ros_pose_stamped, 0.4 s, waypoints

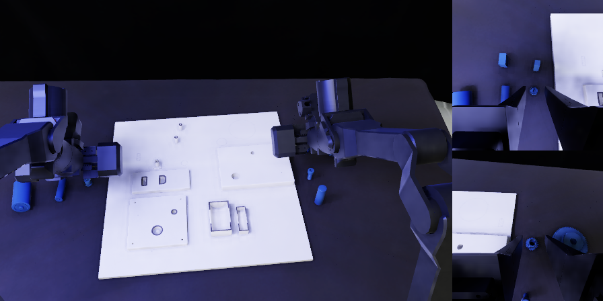R 479 -186 51, 69 9 -72, 13 -99 0, 31. L 396 278 56, 49 3 -87, 7 -100 0, 26. Camera -120 -2 713, 65 -1 -76, -1 -100 0
right_pose: {position: {x: 0.4790, y: -0.1857, z: 0.0513}, orientation: {x: -0.926, y: -0.059, z: -0.371, w: 0.024}}
right_gripper: {position: 0.0313}
left_pose: {position: {x: 0.3964, y: 0.2777, z: 0.0562}, orientation: {x: -0.967, y: -0.032, z: -0.254, w: 0.006}}
left_gripper: {position: 0.0256}

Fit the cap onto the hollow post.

right_pose: {position: {x: 0.4791, y: -0.1858, z: 0.0512}, orientation: {x: -0.926, y: -0.059, z: -0.371, w: 0.024}}
right_gripper: {position: 0.0311}
left_pose: {position: {x: 0.3958, y: 0.2771, z: 0.0190}, orientation: {x: -0.966, y: -0.032, z: -0.255, w: 0.006}}
left_gripper: {position: 0.0257}
